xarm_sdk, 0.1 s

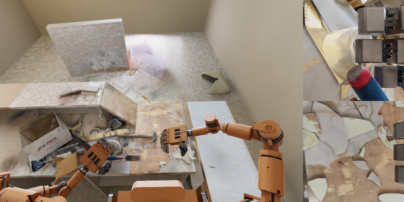R 403 -163 84, -21 -46 -86, -79 -43 43, 81, tips -130 -42 141, -185 -135 129, -162 -164 124, -135 -188 112. L 354 309 105, 20 4 -98, 97 13 20, 13, tips -136 64 125, -132 103 117, -85 106 114, -60 128 102. Camera -61 13 1129, 67 0 -74, -1 -100 -2
right.set_servo_cartesian([403.0, -162.7, 84.2, 153.5, -16.0, -53.4])
right.set_gripper_position(603)
right.move_thumb(-130.1, -41.6, 140.6)
right.move_index(-185.0, -134.8, 129.5)
right.move_middle(-162.0, -163.9, 123.6)
right.move_ring(-134.9, -188.1, 111.5)
left.set_servo_cartesian([354.1, 309.3, 104.8, 168.4, -0.8, 97.8])
left.set_gripper_position(93)
left.move_thumb(-136.0, 63.5, 124.7)
left.move_index(-131.9, 102.6, 116.6)
left.move_middle(-84.6, 105.8, 114.0)
left.move_ring(-60.4, 128.2, 101.7)

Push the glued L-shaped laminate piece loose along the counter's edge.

right.set_servo_cartesian([358.4, -178.5, 79.2, 156.0, -18.1, -51.1])
right.set_gripper_position(596)
right.move_thumb(-130.7, -41.3, 140.6)
right.move_index(-184.9, -134.7, 129.5)
right.move_middle(-162.0, -163.9, 123.4)
right.move_ring(-134.9, -188.0, 111.3)
left.set_servo_cartesian([354.3, 309.3, 104.8, 168.3, -0.8, 97.8])
left.set_gripper_position(84)
left.move_thumb(-135.8, 63.2, 125.1)
left.move_index(-131.7, 102.6, 117.5)
left.move_middle(-84.4, 105.8, 114.8)
left.move_ring(-60.4, 128.2, 101.6)
